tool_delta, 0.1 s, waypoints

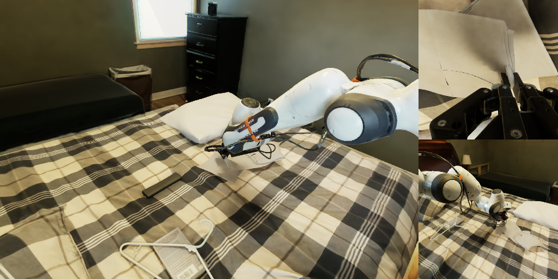R 104 623 889, -17 93 32, -90 -2 -43, 11. Camera 693, 2 52 86, 100 -5 0

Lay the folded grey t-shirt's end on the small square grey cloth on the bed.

R500510523503501500489
